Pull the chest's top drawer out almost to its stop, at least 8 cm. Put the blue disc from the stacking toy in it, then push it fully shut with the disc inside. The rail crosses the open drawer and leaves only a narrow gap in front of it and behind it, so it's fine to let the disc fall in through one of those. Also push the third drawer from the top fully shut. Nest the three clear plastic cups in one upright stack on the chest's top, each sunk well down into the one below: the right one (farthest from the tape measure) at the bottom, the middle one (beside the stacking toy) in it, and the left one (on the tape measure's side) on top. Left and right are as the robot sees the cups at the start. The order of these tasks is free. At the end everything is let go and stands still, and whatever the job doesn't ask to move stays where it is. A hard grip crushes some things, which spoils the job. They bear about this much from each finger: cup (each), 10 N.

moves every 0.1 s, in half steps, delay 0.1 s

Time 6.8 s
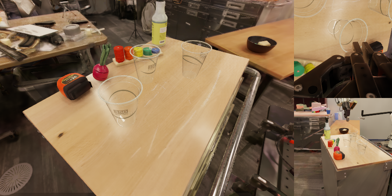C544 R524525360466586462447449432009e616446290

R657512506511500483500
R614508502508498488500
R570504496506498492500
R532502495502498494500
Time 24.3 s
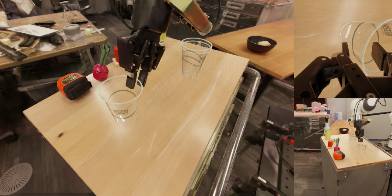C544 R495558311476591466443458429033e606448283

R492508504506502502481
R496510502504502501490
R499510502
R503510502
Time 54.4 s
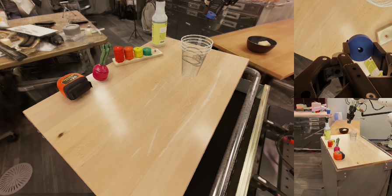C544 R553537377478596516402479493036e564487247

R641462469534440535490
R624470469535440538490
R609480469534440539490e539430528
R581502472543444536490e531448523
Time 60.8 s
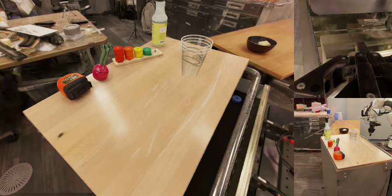C544 R629587342463593496447476419000e570473277

R496500499
hold
hold
R497542505506502502500
R496584509512504501500
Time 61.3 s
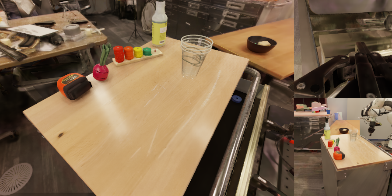C544 R629587342462593496448475419000e570473278

R496620514517506499500
R498636513519504501500
R484604528523504513500e526502592
R466566547528502523500e537492592
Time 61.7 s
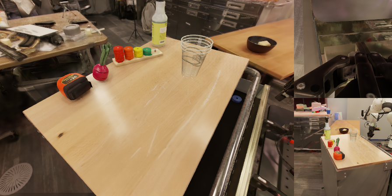C544 R626604343463593502446480418000e570476285

R452532569533502534500
R435512579536502540500
R430504580536502543500
R417500589538502547500
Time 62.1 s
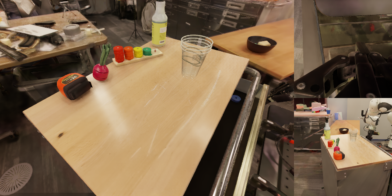C544 R621611348453588511448482417000e572478295

R416496590533500537500
R421494587526500527500
R427492577519500518500
R431494572516500513500
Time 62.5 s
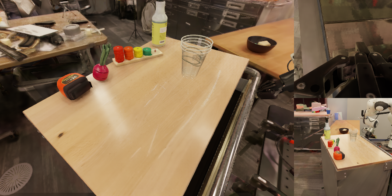C544 R610613358437575521451483415000e577478305

R452492554513502509500
R472492539510504507500
R489492524507506504500
R493492522507506504500
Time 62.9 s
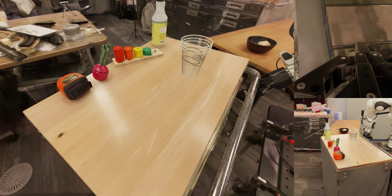C544 R603613364435572522453485413000e577478305

R493492522507506504500
R493492522507506504500
R491492521507506504500
R492490519507504504500
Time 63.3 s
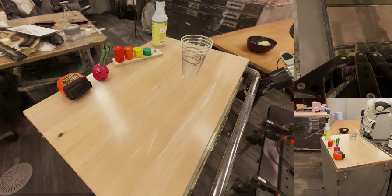C544 R603613364435572523452484414000e577478305

R491490518506504502500
R491490518506502502500
R491490518506502502500
R491490518506502502500
R491490518506502502500
R514480500501500498529
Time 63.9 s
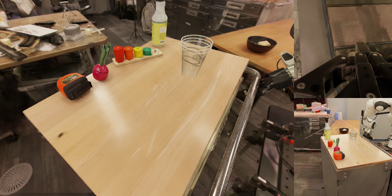C544 R604613364435572524452484414000e578478306

R537472481498500496529
R559464465493498493540
R577462443488498489540
R584464428484498487540
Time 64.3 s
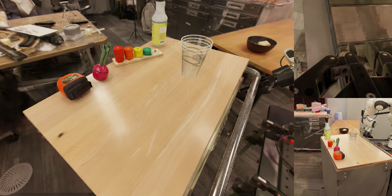C544 R608610364436573522452484414026e579476306

R583466418483496489540
R556478434487498491540
R530486451492498494539
R510494463494498498530
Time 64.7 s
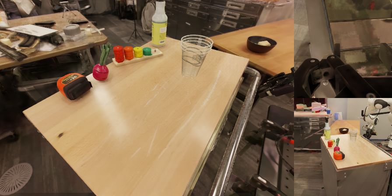C544 R619606357439578518452482414057e581473305

R504498469494498498521
R504498472496498499512
R505498474
R506496480
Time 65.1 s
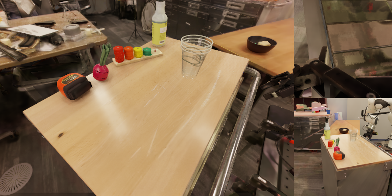C544 R619606355440578516453481414087e581473304

R503496488
R502496494
hold
hold
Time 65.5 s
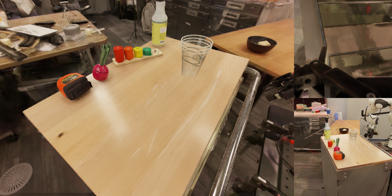C544 R620606353440578515453480414087e581473304

hold
hold
hold
hold
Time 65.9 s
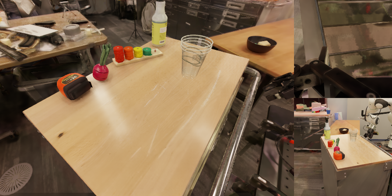C544 R620605353440578515453480414087e581472304

hold
hold
hold
hold
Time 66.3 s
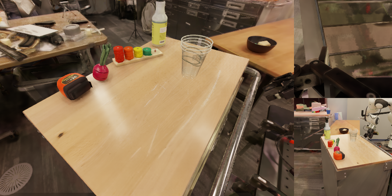C544 R620605353440578515453480414087e581472304

hold
hold
hold
hold
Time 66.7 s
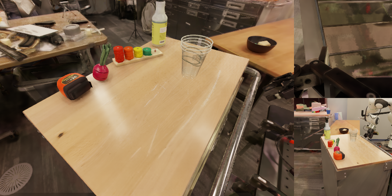C544 R620605353440578515453480414087e581472304

done
